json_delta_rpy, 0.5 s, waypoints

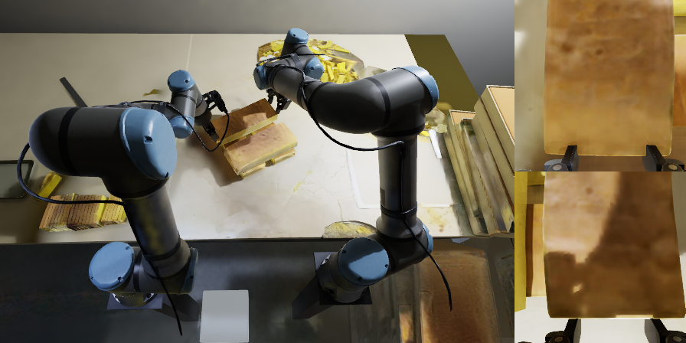R 668 -131 70, -12 22 -97, 88 48 0, 58. L 533 111 68, 12 -22 -97, -88 -48 0, 58. Camera -187 -28 988, 51 -3 -86, -2 -100 2

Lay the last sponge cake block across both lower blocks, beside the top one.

{"right": {"position": {"x": -1.1, "y": -1.1, "z": -8.6}, "rotation": {"roll": -0.3, "pitch": 0.4, "yaw": 0.1}, "grip": 0.67}, "left": {"position": {"x": 0.6, "y": 0.9, "z": -6.6}, "rotation": {"roll": 0.1, "pitch": 0.0, "yaw": 0.1}}}
